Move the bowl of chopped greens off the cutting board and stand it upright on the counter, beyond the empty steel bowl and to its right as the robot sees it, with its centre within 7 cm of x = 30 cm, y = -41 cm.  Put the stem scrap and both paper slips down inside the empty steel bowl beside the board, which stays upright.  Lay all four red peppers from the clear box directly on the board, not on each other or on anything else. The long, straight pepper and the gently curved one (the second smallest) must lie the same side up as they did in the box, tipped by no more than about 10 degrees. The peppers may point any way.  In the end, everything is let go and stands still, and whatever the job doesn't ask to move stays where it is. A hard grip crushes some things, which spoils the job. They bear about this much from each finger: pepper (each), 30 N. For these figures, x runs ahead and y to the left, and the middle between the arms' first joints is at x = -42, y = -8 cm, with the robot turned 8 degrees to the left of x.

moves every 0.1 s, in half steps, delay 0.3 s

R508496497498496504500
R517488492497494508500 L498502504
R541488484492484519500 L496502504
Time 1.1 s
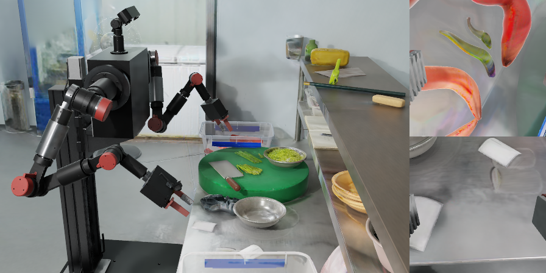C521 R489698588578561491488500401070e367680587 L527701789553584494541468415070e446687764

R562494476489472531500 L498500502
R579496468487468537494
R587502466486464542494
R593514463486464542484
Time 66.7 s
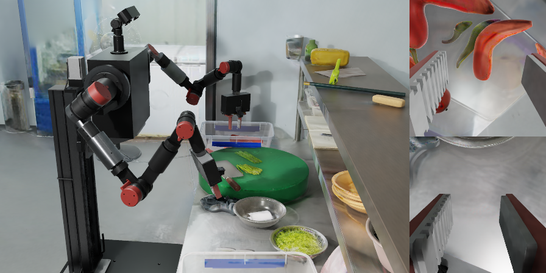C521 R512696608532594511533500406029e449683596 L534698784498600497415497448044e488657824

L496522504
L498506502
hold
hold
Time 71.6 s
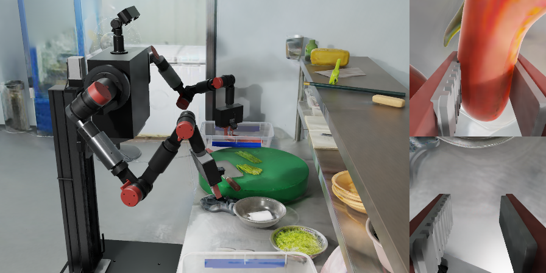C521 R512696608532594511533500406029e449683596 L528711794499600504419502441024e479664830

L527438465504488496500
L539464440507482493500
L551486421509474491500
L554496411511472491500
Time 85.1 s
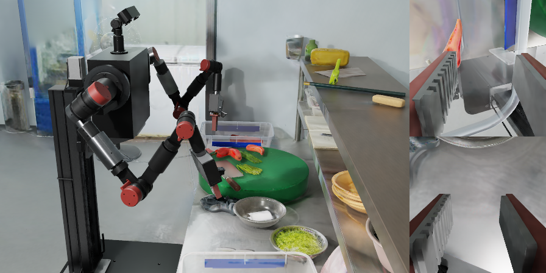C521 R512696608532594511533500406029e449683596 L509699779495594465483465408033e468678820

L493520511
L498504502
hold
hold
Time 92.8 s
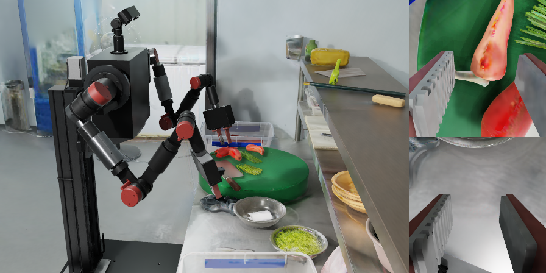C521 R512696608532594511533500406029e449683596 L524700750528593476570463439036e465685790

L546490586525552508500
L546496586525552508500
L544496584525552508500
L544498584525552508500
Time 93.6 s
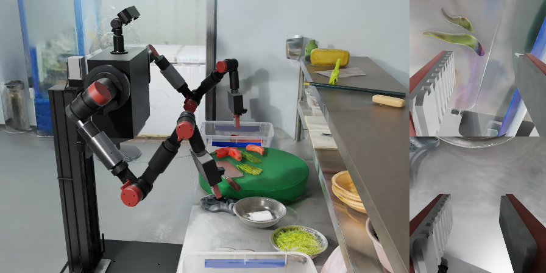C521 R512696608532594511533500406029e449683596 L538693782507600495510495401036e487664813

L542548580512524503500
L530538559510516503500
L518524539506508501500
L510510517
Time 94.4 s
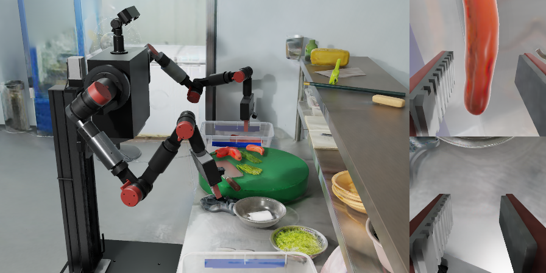C521 R512696608532594511533500406029e449683596 L551705807503599511476511404036e489654826

L506522501
L506540503502498500500
L507554505
L505552506502500500500
L502544504
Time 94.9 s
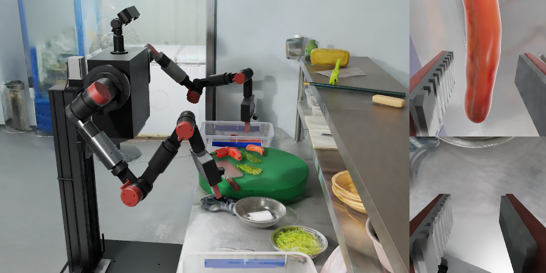C521 R512696608532594511533500406029e449683596 L553708807503599511476511404036e489655826

L500528502
L500514502
L500506502
hold
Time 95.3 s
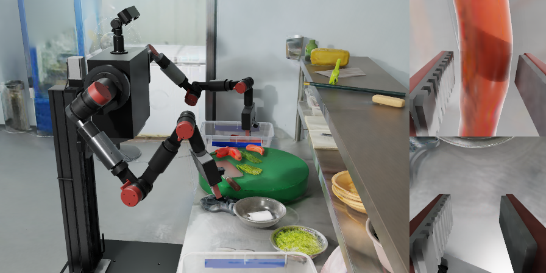C521 R512696608532594511533500406029e449683596 L554718808503599512477513404036e487658825

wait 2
L500500500500500500495
L500500500500500500495
L500500500500500500492
L500500500500500500492
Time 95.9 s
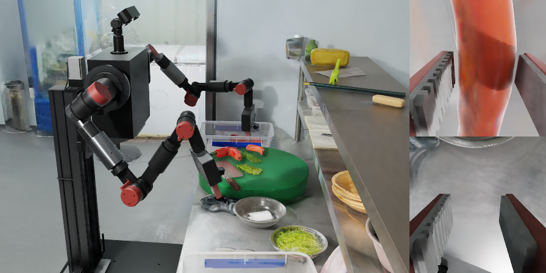C521 R512696608532594511533500406029e449683596 L554719809503599512477513404035e487658825

L500500500500500500492
L500500500500500500492
L500500500500500500492
L500500500500500500492
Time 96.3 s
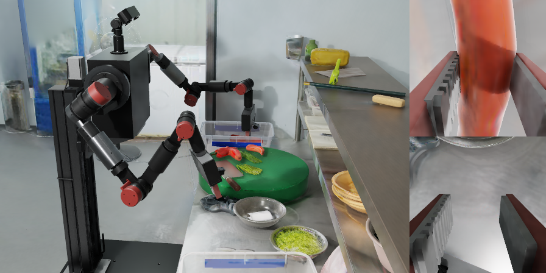C521 R512696608532594511533500406029e449683596 L554719809503599512477513404026e487658825

L500500500500500500495
L500500500500500500506
hold
hold
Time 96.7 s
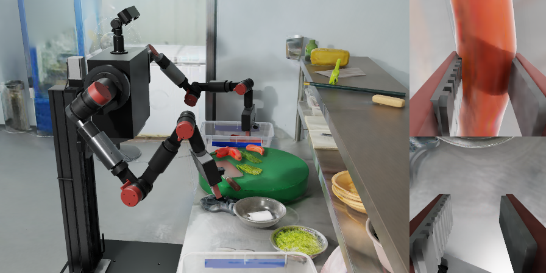C521 R512696608532594511533500406029e449683596 L554719809503599512477513404024e487658825

hold
hold
L500488498
L500478496
L500486498
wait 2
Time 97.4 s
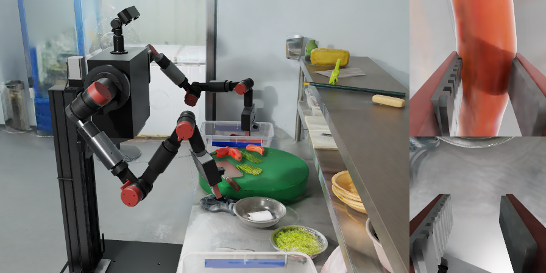C521 R512696608532594511533500406029e449683596 L553718809503599513477513404024e487658825

hold
L502466484500506500500
L503434470500514500500
L512416455500524498500
L515410442502532498500
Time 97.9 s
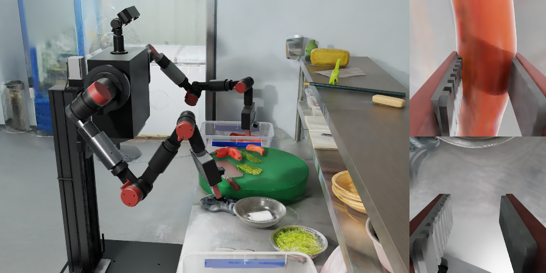C521 R512696608532594511533500406029e449683596 L553716808503599513476513404024e488657824

L518416432502538498500
L519424426500540498500
L520450416500546498500
L524474409500552498500
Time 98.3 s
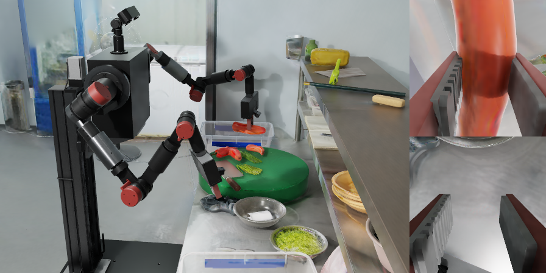C521 R512696608532594511533500406029e449683596 L556698797507599512457514411024e494650820

L523490405500554500500
L523496403502554498500
L523500401502554498500
L523500401500554498500
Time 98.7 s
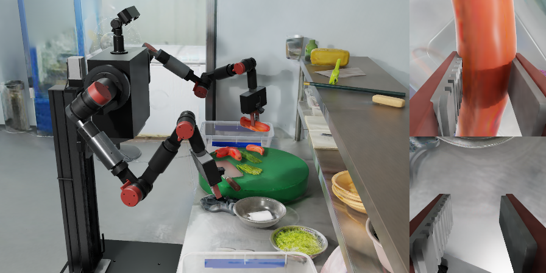C521 R512696608532594511533500406029e449683596 L560689779512599509427515433024e500643811

L523498401500556498500
L523500401500556498500
L523500399500554498500
L521500400500554500500
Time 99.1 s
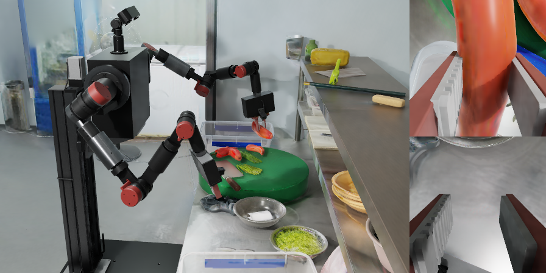C521 R512696608532594511533500406029e449683596 L565689757516599504406516470023e504638799

L519512408500548500500
L518524416500542498500e490484415
L514540434500530498500e485496425
L509554449500518500500
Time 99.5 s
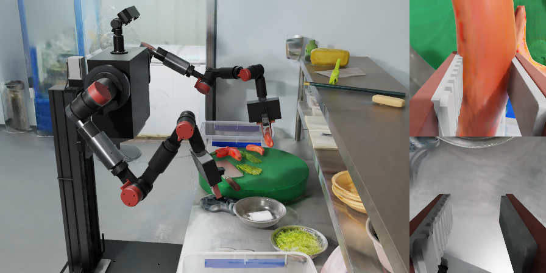C521 R512696608532594511533500406029e449683596 L570690736517599497402517512023e505631784

L505544467500512500500
L502530482
L501518494
L500508498
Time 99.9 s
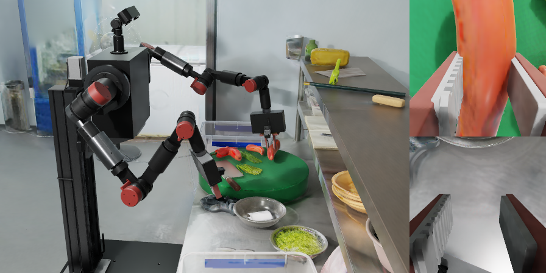C521 R512696608532594511533500406029e449683596 L572700724516599494407517532023e503629769

L500504500500500500529
L500502500500502500529
L500500500500502500519
L500500500500500500507
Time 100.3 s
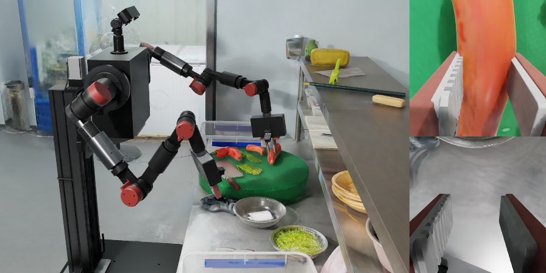C521 R512696608532594511533500406029e449683596 L573703722516598494407518533028e502628767

hold
hold
hold
hold
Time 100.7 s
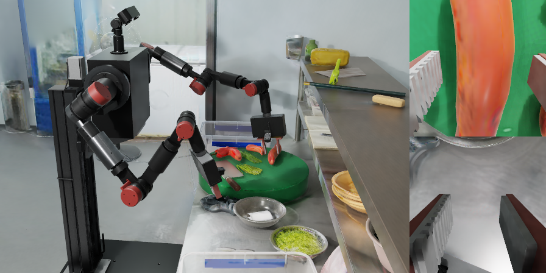C521 R512696608532594511533500406029e449683596 L573703722516598493408518534051e502628767

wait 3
L496486500
L494470501
L489450509500496500500
L481430516500494500500
L464440546498480500500
L450454569494466501500
L438474592494456503500e488578584
